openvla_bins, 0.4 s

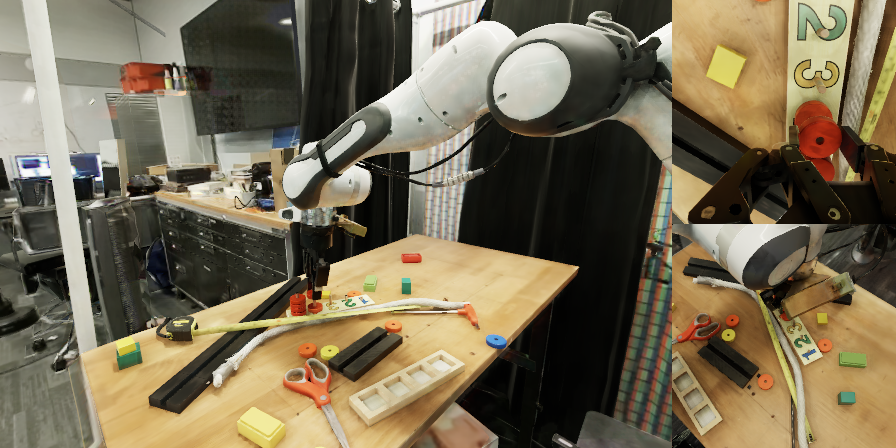R -51 161 806, -4 98 21, 34 21 -92, 36. Camera 406, -4 -97 -24

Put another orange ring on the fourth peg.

129 135 129 128 128 128 51
